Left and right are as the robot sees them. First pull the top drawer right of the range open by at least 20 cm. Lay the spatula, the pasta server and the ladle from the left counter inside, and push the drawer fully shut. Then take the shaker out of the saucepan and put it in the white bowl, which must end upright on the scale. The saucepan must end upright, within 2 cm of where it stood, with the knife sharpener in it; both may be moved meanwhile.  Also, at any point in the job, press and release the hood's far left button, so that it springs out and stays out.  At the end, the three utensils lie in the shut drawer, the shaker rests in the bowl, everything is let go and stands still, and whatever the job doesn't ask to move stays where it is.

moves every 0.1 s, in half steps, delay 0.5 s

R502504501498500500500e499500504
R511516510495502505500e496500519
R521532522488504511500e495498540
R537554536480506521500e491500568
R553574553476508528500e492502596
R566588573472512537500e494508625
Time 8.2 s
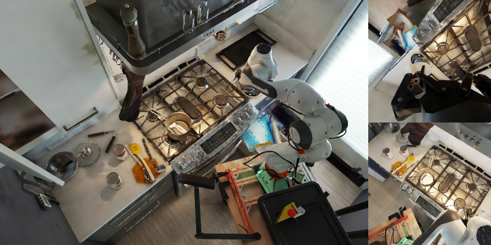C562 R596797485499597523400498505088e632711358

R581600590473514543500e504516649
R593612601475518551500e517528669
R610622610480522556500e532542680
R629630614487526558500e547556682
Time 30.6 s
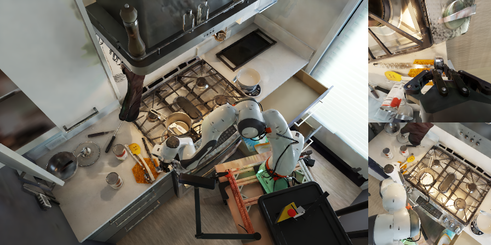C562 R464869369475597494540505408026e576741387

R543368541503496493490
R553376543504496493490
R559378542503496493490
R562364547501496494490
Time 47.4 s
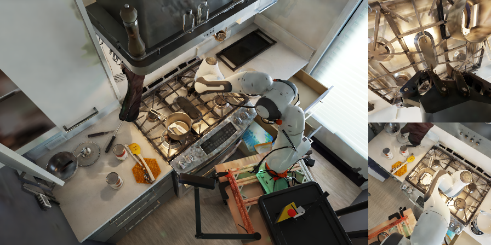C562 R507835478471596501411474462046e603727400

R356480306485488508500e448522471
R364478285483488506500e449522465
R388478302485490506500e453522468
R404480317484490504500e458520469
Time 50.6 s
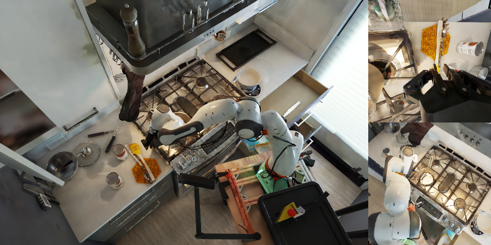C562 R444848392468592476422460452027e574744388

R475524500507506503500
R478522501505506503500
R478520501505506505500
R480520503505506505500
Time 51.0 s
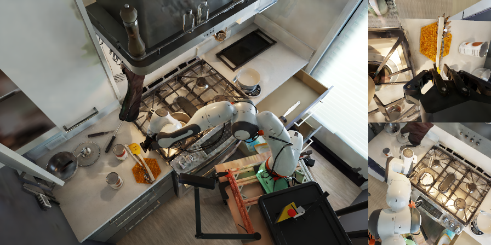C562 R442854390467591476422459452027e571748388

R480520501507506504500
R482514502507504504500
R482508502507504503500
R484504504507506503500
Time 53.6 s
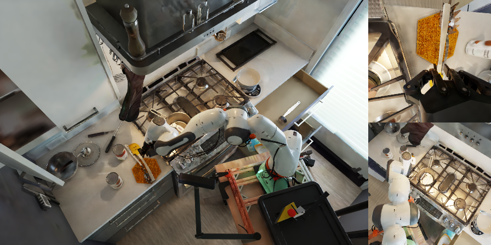C562 R436870387466592478422460452027e563760386

R488500503
R492500500
R494502499
R498504499
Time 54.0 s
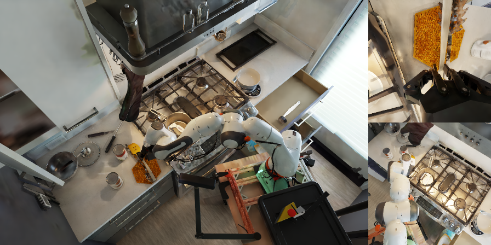C562 R433877386466591478422460452027e561767385

R500504498
R502504500
hold
R504502499500500498473
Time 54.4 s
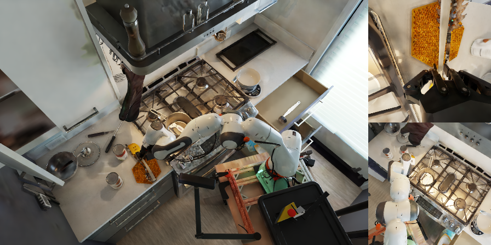C562 R431877386465591479422459452027e560769385

R504500499500500498473
R503500497500500498477
R504500499500500498484
R504500499500500498485
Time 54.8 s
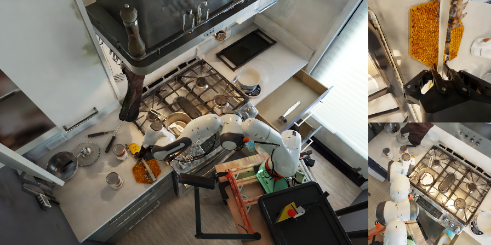C562 R431877386465591479422459452027e560769385

R502502500500500498485
R518464506
R532426515
R549390524
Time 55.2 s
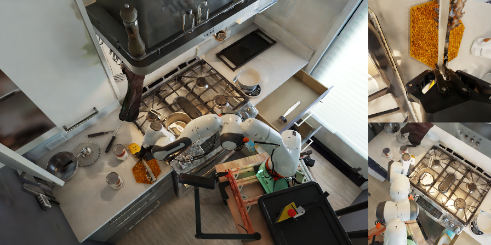C562 R431877386465591479422459452016e560769385

R568364527
R584354524
R594354517
R601360509
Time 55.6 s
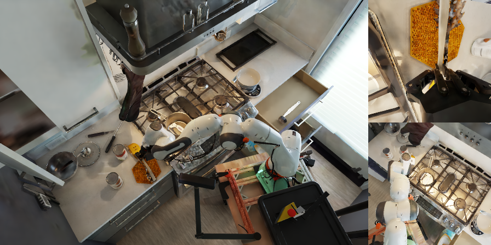C562 R430876386465591479422459453016e561767385

R604364507
R604368507
R602368507
R584406501
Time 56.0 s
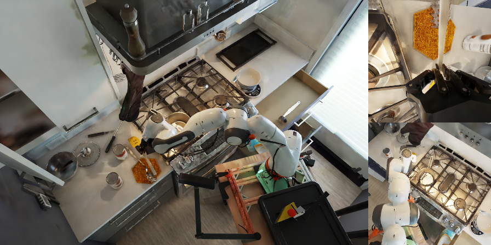C562 R435858392465592480422460453016e567755386

R564444493
R546478487
R533498484
R525502486499494502490
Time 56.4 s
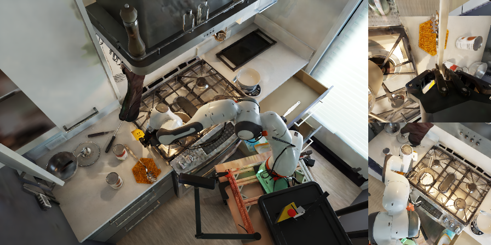C562 R444838396466592480421460454016e576741386

R522498489499496504490
R517492492
R512492497
R506494499
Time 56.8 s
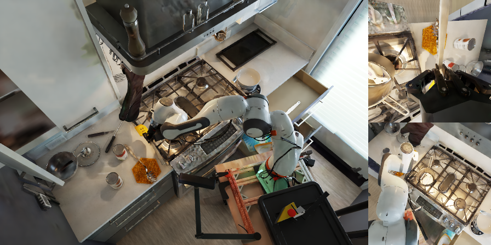C562 R449832396467592480420461454016e582734385

hold
hold
R496504501
R494504501
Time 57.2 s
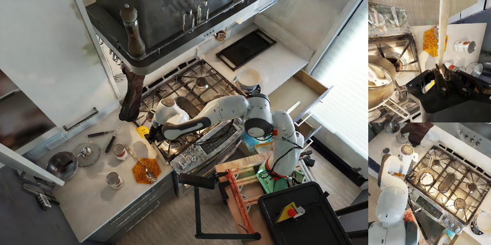C562 R452831395466592479421460453016e583733385

R494502501
R494502501
R494502501
R494502501
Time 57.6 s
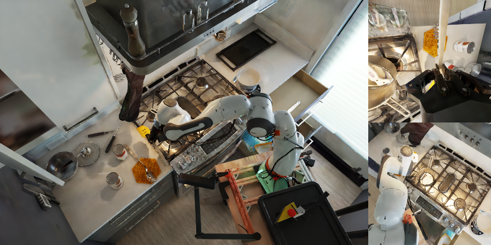C562 R453831395465592479422460452016e585731384

R494502501
R494502501
R517502521501504498490
R542502539503510495490
R562502555504514493490
R580500563506518490490
R593494563508520490490
R596490558510520489490
R600490557510520489490
R601490556510520489490
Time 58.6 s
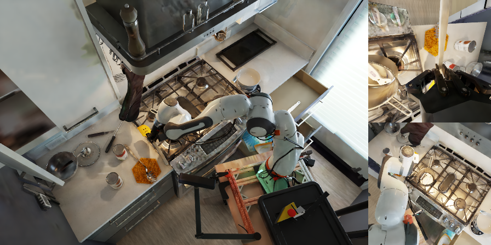C562 R455832399466592481420461454016e586731385

R602492558512520489490
R602494560512520489490
R602494560512520489490
R600494557512520489490
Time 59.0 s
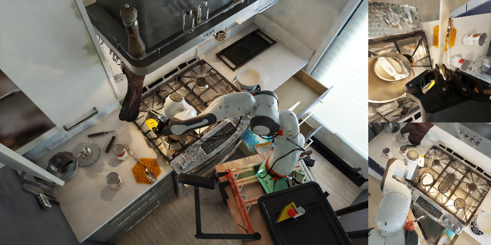C562 R465832409468594486415465460016e591727385

R600494559512522489490
R600494559510522489490
R600494557510522491490
R600494557510522491490
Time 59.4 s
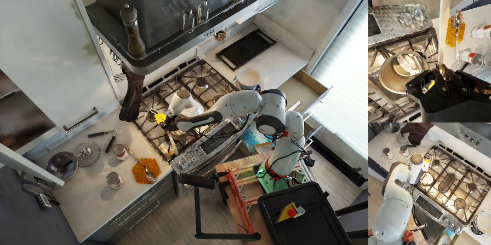C562 R477832418471595491411470466016e597723383

R600494557510522491490
R599494553508522490490
R599494553508524490490
R599494555508524492490
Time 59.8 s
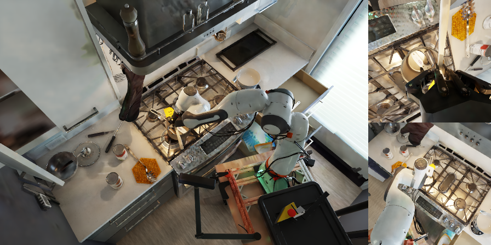C562 R488832427474597497407475474016e602720382

R599494553508524492490
R599494553506524492490
R599494553506524492490
R596494552506524492490
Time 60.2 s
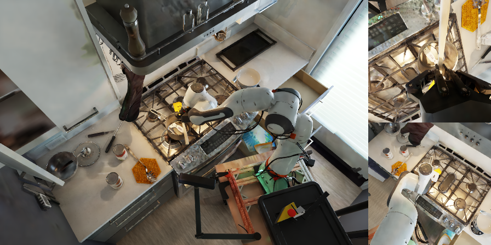C562 R500833436478598502404479483016e607718381

R598496551506526492490
R598496549506526492490
R595496548506526492490
R596496550505528495490
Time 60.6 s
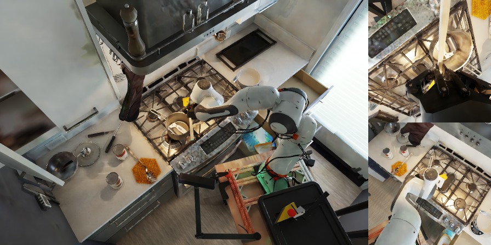C562 R512833445482598506402482494016e611716380

R598496549505528495490
R595496548505528495490
R597496547505528495490
R595498548505528495490
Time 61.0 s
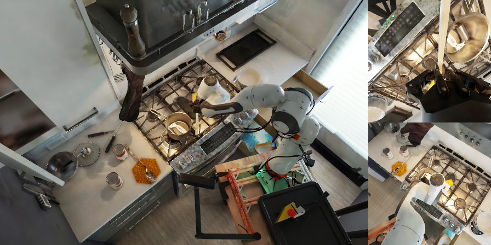C562 R524833454486598510401485505016e614715380

R595498546503528495490
R595498546503530497490
R597498545503530497490
R594500544503528497490
